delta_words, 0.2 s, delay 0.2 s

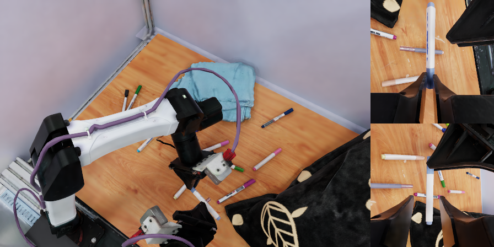R 22 611 57, -12 54 83, 54 -67 51, 37. L 15 632 122, 30 66 -69, -69 -35 -63, 11. Camera 772, -1 90 43, 100 1 0

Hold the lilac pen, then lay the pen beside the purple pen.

R right 14 down 24 away 21 cw 1 close 1 L right 0 tipaway 0 close 11
